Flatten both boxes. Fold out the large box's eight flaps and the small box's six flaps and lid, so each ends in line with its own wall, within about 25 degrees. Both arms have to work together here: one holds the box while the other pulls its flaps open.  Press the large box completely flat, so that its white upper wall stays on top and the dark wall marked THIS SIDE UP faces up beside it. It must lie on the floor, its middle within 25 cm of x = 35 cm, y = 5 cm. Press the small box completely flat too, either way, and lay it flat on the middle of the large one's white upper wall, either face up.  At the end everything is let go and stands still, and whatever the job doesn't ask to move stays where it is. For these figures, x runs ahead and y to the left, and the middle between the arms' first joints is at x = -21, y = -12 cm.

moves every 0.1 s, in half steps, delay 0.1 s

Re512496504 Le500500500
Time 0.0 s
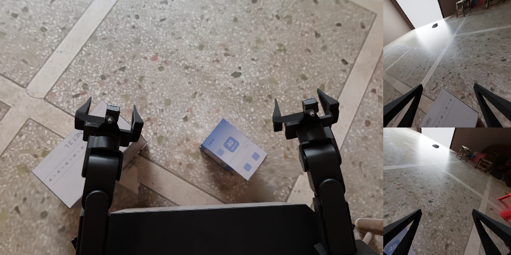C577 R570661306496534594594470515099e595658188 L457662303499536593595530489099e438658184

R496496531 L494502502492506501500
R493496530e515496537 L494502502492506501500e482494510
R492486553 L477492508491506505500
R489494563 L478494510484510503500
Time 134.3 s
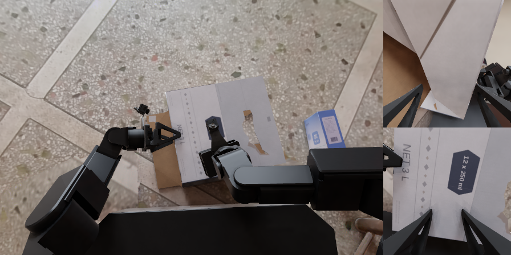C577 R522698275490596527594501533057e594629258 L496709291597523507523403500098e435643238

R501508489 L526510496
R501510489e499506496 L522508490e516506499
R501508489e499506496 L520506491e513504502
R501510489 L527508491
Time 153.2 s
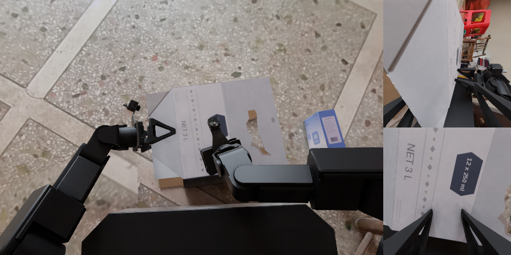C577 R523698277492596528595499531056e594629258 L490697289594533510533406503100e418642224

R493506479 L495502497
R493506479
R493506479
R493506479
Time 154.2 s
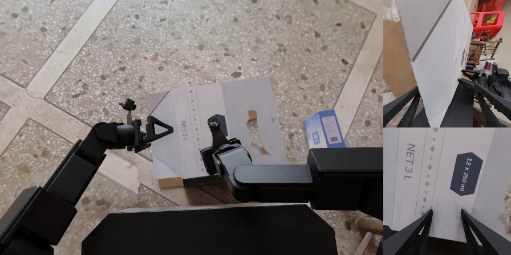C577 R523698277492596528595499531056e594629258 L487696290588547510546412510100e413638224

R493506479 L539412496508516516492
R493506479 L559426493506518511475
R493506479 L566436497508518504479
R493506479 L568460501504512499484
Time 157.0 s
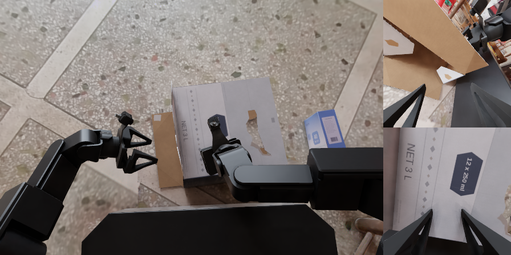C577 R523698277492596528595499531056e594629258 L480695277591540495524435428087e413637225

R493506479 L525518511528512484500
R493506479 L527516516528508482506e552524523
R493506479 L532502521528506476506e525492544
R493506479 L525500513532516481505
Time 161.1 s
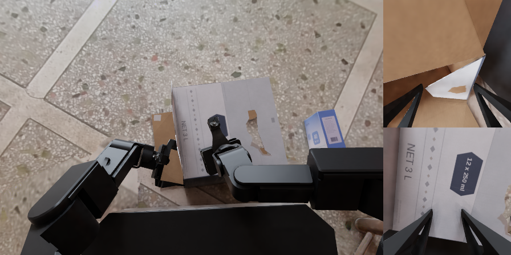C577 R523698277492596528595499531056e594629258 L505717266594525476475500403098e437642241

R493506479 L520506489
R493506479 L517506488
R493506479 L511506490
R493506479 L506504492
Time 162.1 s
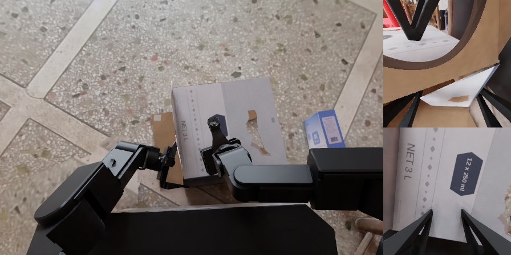C577 R523698277492596528595499531056e594629258 L508718265594525476475500403098e439643241

R493506479
R493506479
R493506479
R493506479
R494506481
R494506481
R493506479 L492500490
R493506479 L487500481
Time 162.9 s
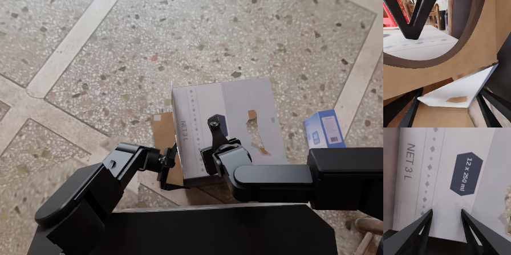C577 R523698277492596528595499531056e594629258 L508718264594524477476499403098e439643240

R493506479 L470500487500500500493
R493506479 L446502501501498502493
R496506482 L431506508501500504486
R497506486 L430506511500500506490
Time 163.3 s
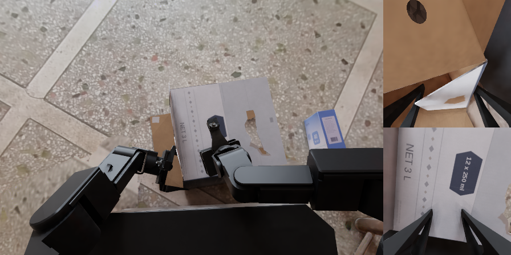C577 R523698276491596527595500532056e594629258 L506717263595521477477501403090e436643238

R498506488 L427510501499500509476
R498506488 L413510493500500506480
R501506489 L406516485503500520467
R509508495 L413522479505502534467
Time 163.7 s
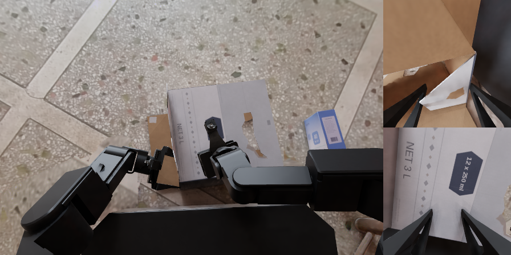C577 R521698275489596527594501533056e593629258 L498717263595522477476502403078e432642237

R511508496 L434512467507502534464
R511506496 L468504462506504530485
R511506496 L489492460507508521485e452484470
R509506497 L490492459508508518489e457484472
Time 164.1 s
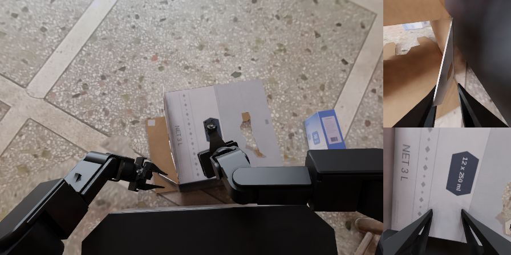C577 R521698275489596527594501533056e593629258 L487722258586547479477499403034e420639231

R511506494 L482498464504508513495
R509506495 L486498477
R509506495 L456478508500498500500
R509506495 L424454525501496502500
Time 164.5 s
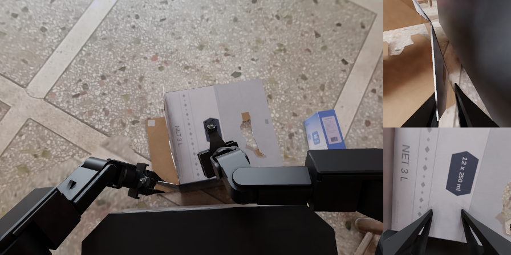C577 R521698275489596527594501533056e593629258 L486720253583551477474499404025e414636228

R509506495 L409460549502494506500
R509506495 L424470574506494504500
R509506495 L462484561
R509506495 L478498554501498504494
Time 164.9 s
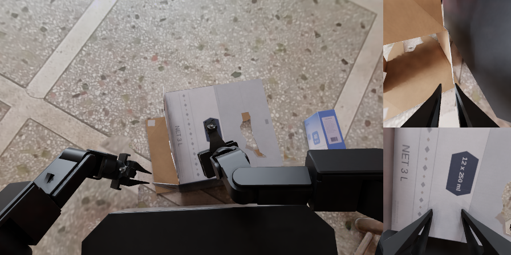C577 R521698275489596527594501533056e593629258 L473713264584552482478502403025e410631231

R509506495 L487504555499498503494
R509506495 L506506563501486496493
R509506495 L518502566501472491500
R509506495 L525502551500466487495
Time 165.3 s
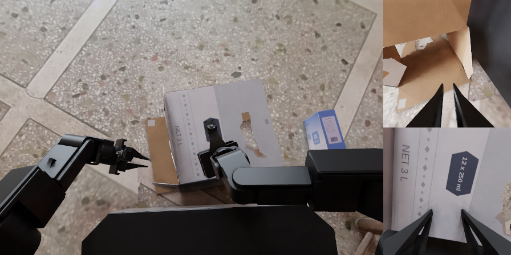C577 R521698275489596527594501533056e593629258 L474713273586549487484502401017e413630235

R509506495 L528506539501468489500e515520489
R509506495 L534506531500468487495e515522487
R509506495 L533504529501470489500
R509506495 L535504528500470487500
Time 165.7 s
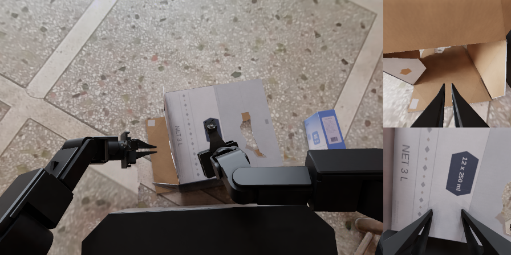C577 R521698275489596527594501533056e593629258 L481712283591540512512503401010e417635233

R509506495 L537502530501470485500
R509506495 L525502517501482491500
R509506495 L519502513500486494500
R509506495 L515502520500480494500
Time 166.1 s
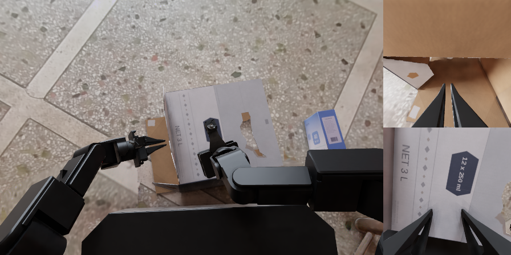C577 R521698275489596527594501533056e593629258 L486712288590533527528503404010e420641229

R509506495 L524500521501480491500
R509506495 L522502508500490494500
R509506495 L515502506499492496489
R509506495 L504502511501490496489
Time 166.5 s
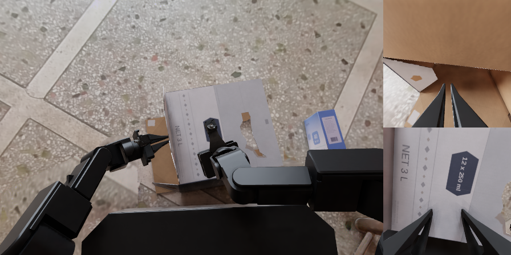C577 R521698275489596527594501533056e593629258 L490712291589528536537502407005e423643226

R509506495 L510502509501490496500
R509506495 L515504508499490496500
R509506495 L517500507500492494500
R509506495 L516498509500492494500
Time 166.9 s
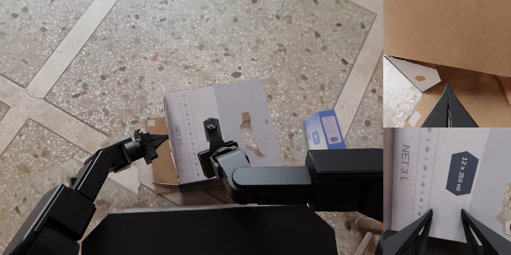C577 R521698275489596527594501533056e593629258 L491712293587526543544501410000e424645225

R509506495 L509500508499494498500
R509506495 L504504501
R509506495
R509506495
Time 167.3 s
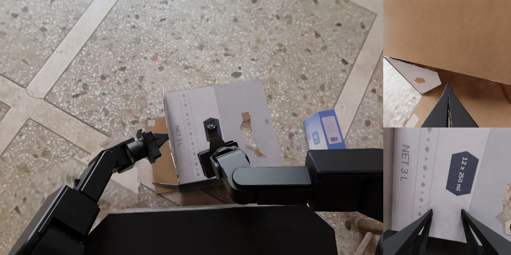C577 R521698275489596527594501533056e593629258 L493712294586525546547500412000e426646225

R509506495
R509506495
R509506495
R509506495
R509506495
R509506495
R509506495
R509506495
R509506495
R509506495
R509506495 Le491484522
R509506495 Le484466546
R509506495 L492508490500508506500e479454562
R509506495 L470504499502502506500e479448562
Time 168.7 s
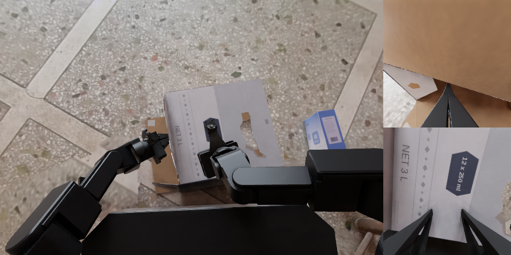C577 R521698275489596527594501533056e593629258 L497712294586522546547498412000e426644229

R509506495 L476504504502500506500e487456555
R509506495 L489502506
R509506495 L488496515503494501500
R509506495 L486496515503494501500
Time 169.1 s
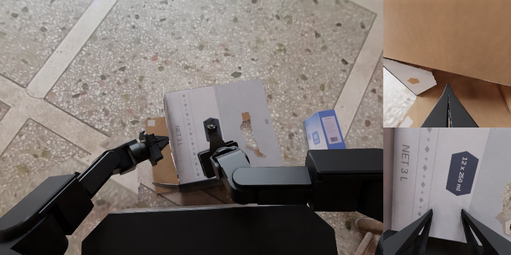C577 R521698275489596527594501533056e593629258 L495713292587525544545499411000e424638236

R509506495 L486496509
R509506495 L490500501
R509506495 L496504495
R509506495 L503502495
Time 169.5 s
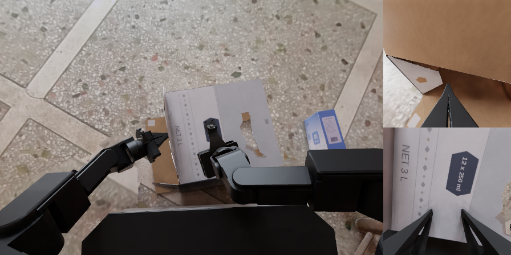C577 R521698275489596527594501533056e593629258 L492713294585525546547500412000e423637237

R509506495
R509506495 L503498503
R509506495
R509506495
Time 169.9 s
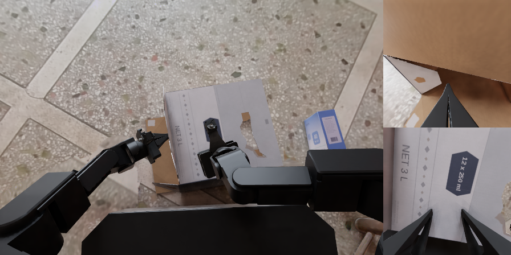C577 R521698275489596527594501533056e593629258 L493713294585525546547500412000e424637238

R509506495
R509506495
R509508495 L516510505500488500500
R509512495 L535520509500478500500
R509512497 L542516492498488494500
R511510494 L558510491497498492500
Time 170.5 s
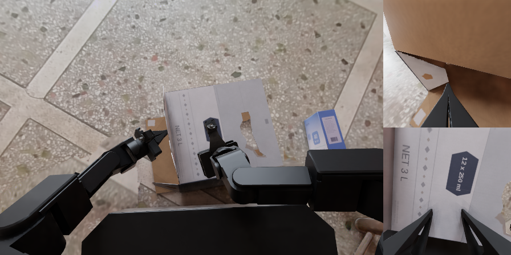C577 R521698275489596527594501533056e593629258 L492715297580526554556502417000e425638237

R510510492 L542508511
R510510492 L534506518
R510510492 L522504514
R510510492 L519502513
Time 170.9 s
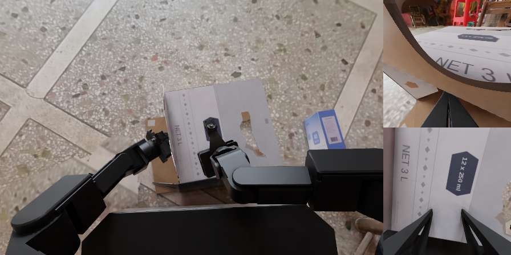C577 R521698275489596527594501533056e593629258 L500716297580525554556501417000e430641237

R510510492 L520504510
R510510492 L525504511
R510510492 L528500509
R510510492 L527502510
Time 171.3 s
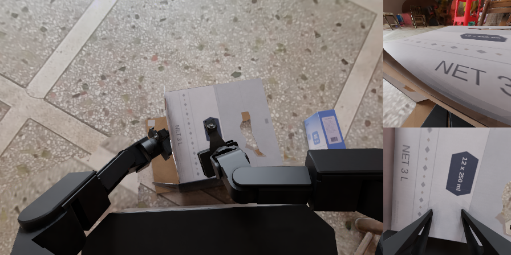C577 R521698275489596527594501533056e593629258 L501717299580525555556501417000e433641239

R510510492 L527502510
R510510492 L524502509
R510510492 L520500504
R510510492 L515500501
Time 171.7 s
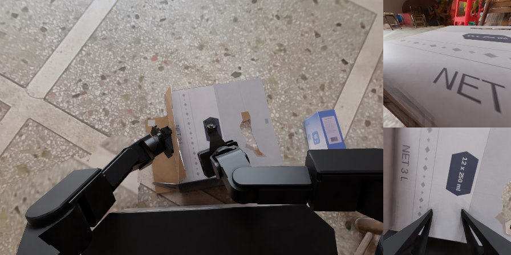C577 R521698275489596527594501533056e593629258 L503718301580525555557501418000e436642240

R510510492 L515498499
R510510492 L515498501
R510510492 L515498499
R510510492 L513498500
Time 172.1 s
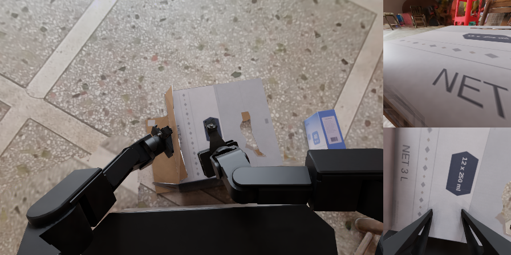C577 R521698275489596527594501533056e593629258 L504718301580525555557500418000e436642240

R510510492 L510498499
R510510492 L506500498
R510510492 L504500499
R510510492
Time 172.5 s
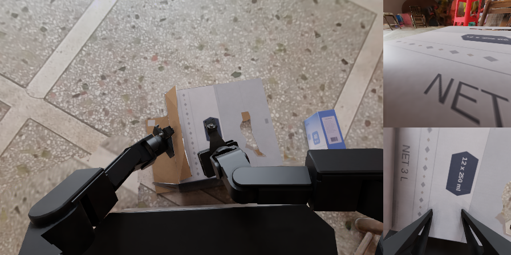C577 R521698275489596527594501533056e593629258 L505717301580524555556500417000e437642241

R510510492
R510510492
R510510492
R510510492 L494500508500496500500
R510510492 L486500515500494500500
R510510492 L473500513500494500500
R509510490 L459498510500494500500
R509510490 L444500504500494500500
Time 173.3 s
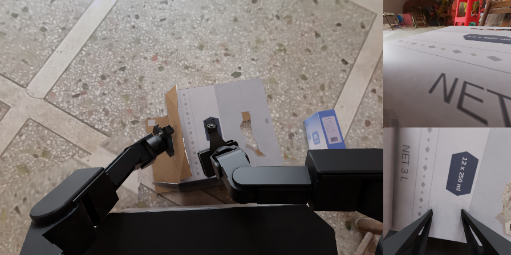C577 R521698275489596527594501533056e593629258 L504717302580524555557500418000e437642241

R509510490 L430502498
R509510490 L408508503494486508500
R509510490 L403510512490480514500
R509510490 L408504516490476514500
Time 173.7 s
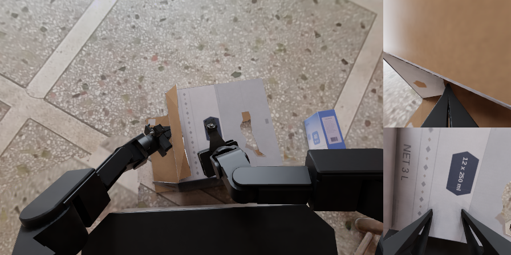C577 R521698275489596527594501533056e593629258 L497718302577526558560499420000e433641239

R509510490 L403504526491470516500
R509510489 L391506541490466520500
R511510488 L389506548485466520500
R508510487 L417500549486470515500
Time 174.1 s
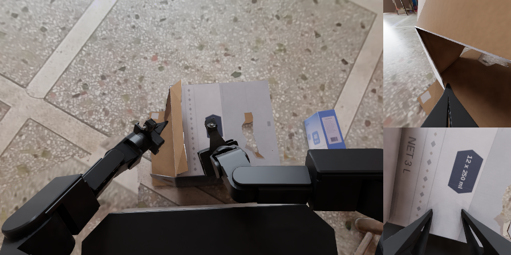C577 R521698276489596527594501533056e593629258 L485720307562540567574498432000e426640235

R509510489 L443496549489474512500
R508510487 L455492553491476510500
R509510489 L458494556492476507500
R508510487 L479494539496486501500
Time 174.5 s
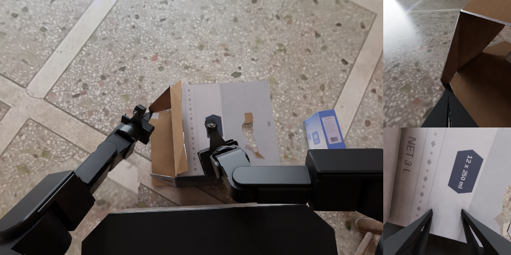C577 R521698276489596527594501533056e593629258 L475721315546552572584500446000e425639236

R509510489 L489496516
R508510487 L481488475499502503500
R509510489 L473476446497508503500
R509510489 L473470433496512501500
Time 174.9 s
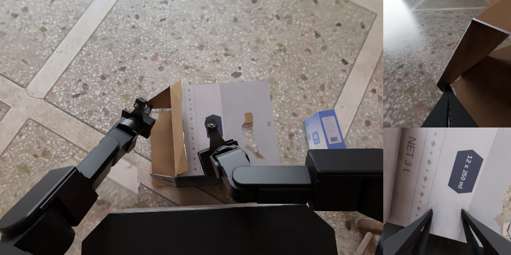C577 R521698276489596527594501533056e593629258 L475719317544553572585500448000e424638237

R509510489 L464474432496512506514
R509510489 L475468430496516506506
R509510489 L482474447497514503500
R509510489 L475474451494518506507
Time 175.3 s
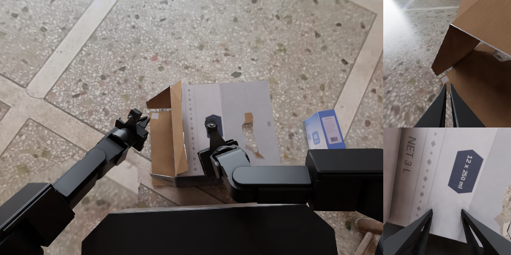C577 R521698276489596527594501533056e593629258 L473713306550556566580500440004e412634229

R509510489 L474468448489526512512
R509510489 L464456449490530514520
R509510489 L459450465494528515514
R509510489 L466454467494528515520
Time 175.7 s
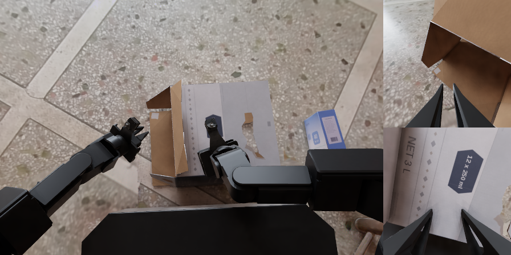C577 R521698276489596527594501533056e593629258 L471707296557564551568499426022e404626228

R509510489 L471458459490530514514
R509510489 L473474475494516508508
R509510489 L472486497
R509510489 L479500494
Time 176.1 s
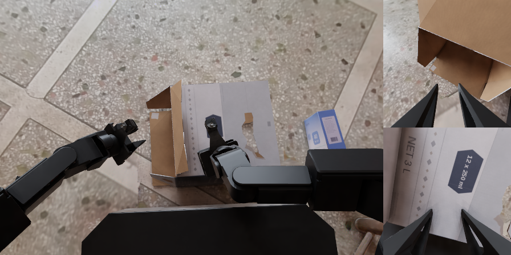C577 R521698276489596527594501533056e593629258 L469701291560570539555499416039e398618229

R509510489 L479502494
R509510489 L479502494
R509510489 L479502494
R509510489 L482502496
R509510489 L489500497
R509510489
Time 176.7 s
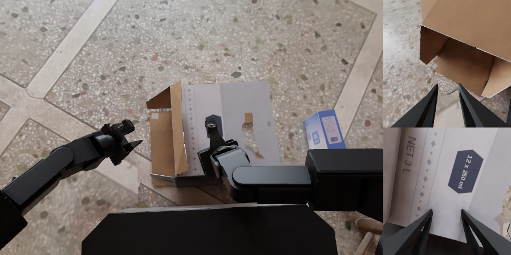C577 R521698276489596527594501533056e593629258 L467701290559570539555500417039e397618228

R509510489
R509510489
R509510489
R509510489
R509510489
R509510489
R509510489 L502488499491488505508
R509510489 L506474498482476510508
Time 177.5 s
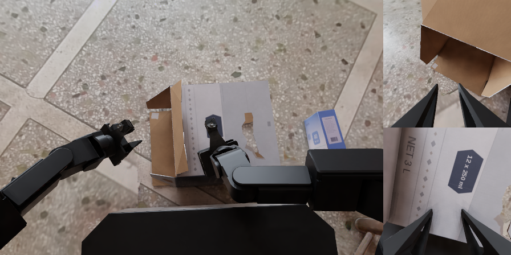C577 R521698276489596527594501533056e593629258 L466701290557572539557499418040e397618228

R509510489 L518460492482474508511
R509510489 L526452496485474505508
R509510489 L526452496485476505512
R509510489 L524456496483476506508
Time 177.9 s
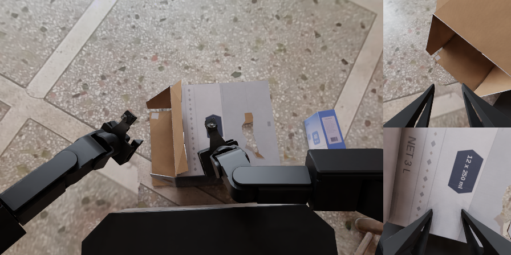C577 R521698276489596527594501533056e593629258 L466695289539584538576494435056e396617226

R509510489 L525456500483474506512
R509510489 L530454502485474505508
R509510489 L543452502486476503512
R509510489 L551448506485476501508
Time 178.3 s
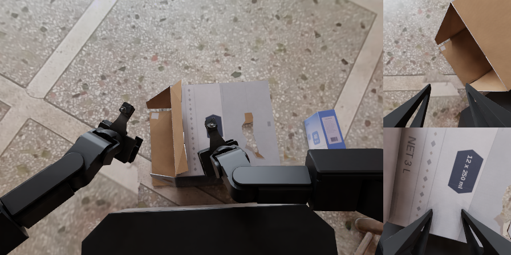C577 R521698276489596527594501533056e593629258 L464689287521592532589494455071e397618228

R509510489 L545448508486476503512
R509510489 L541450509487476504508
R509510489 L541450509487476504512
R509510489 L543450509487476504508
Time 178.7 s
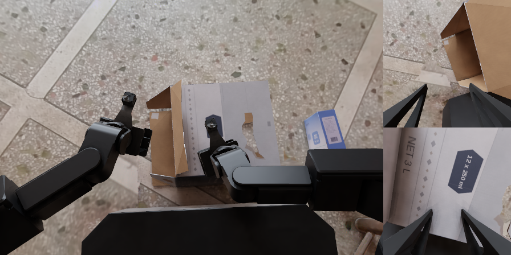C577 R521698276489596527594501533056e593629258 L466682287510597523597496475083e402620233

R509510489 L549456507485478505512
R509510489 L555462507485478505508
R509510489 L568474509491486503507e561478583
R509510489 L577484510496496501500e563474580
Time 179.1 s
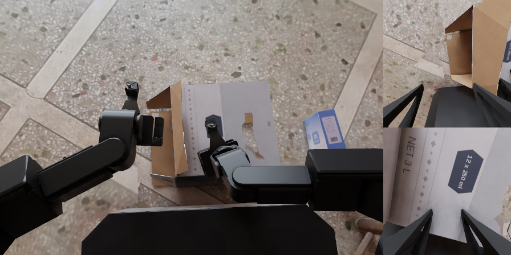C577 R521698276489596527594501533056e593629258 L473674286502599511600499496096e410619244

R509510489 L578490512
R509510489 L586498511
R509510489 L589502508
R509510489 L560528509e555506532
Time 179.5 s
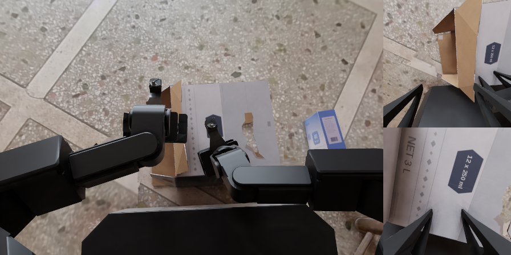C577 R521698276489596527594501533056e593629258 L486673287500600510600500497098e421617255

R509510489 L531556511e534518508
R509510489 L506558506
R509510489 L478548497
R509510489 L461532496
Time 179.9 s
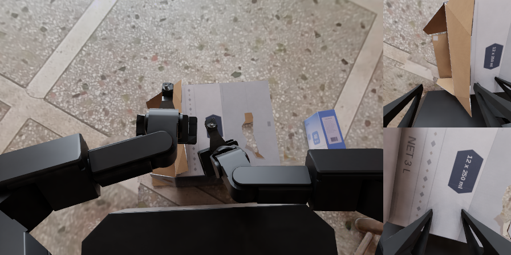C577 R521698276489596527594501533056e593629258 L490683287500599511600500494098e425620256

R509510489 L461514503
R509510489 L440508503499494503500
R509510489 L444504502
R509510489 L441506499
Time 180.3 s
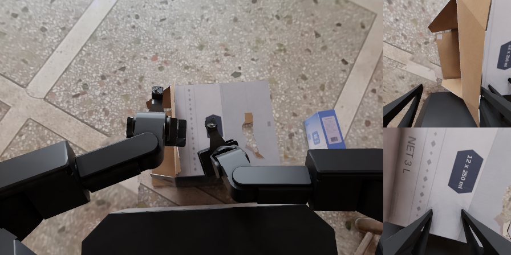C577 R521698276489596527594501533056e593629258 L481686288500599511600500494098e419621251

R509510489 L440524497
R509510489 L451538498
R509510489 L456538496
R513494513 L459542497498494501500
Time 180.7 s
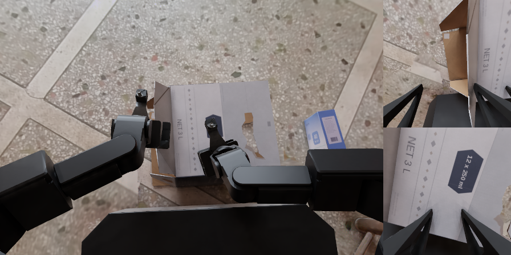C577 R521698276489596527594501533056e594629258 L471691286501599511600500494098e413621245

R519480538 L473546503
R524468559 L479548501e503512491
R528454583508504497500 L485532501497496503500e504504499
R525440593509502501500 L491510503
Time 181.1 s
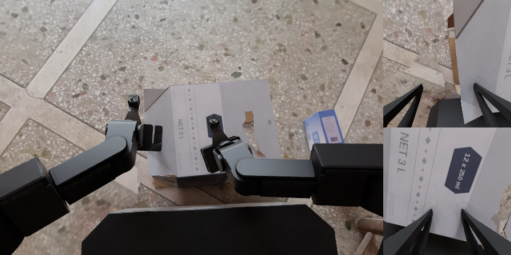C577 R525698278492597521594501534056e595626260 L468698286502599511600499495098e411623242

R511438583509500503500 L499504504
R529446560510502505500 L519484500502502499500
R546458535508500506500 L539464496504506499500
R559462526508500504500 L553454495505512496500
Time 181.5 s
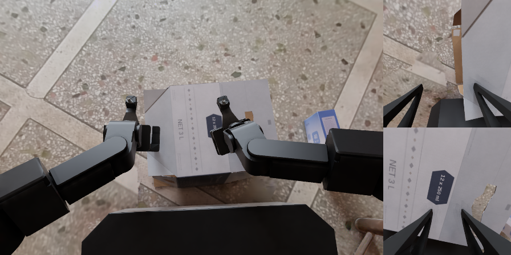C577 R533694288494597522594499533056e601619262 L467697285499599510600501497098e411623242

R553458525508500506500 L568466490507518496488
R540454525509498508500 L580486480507524496488
R543452528509498508500 L594498466506528494494
R552454529508498506500 L595496468506526494492
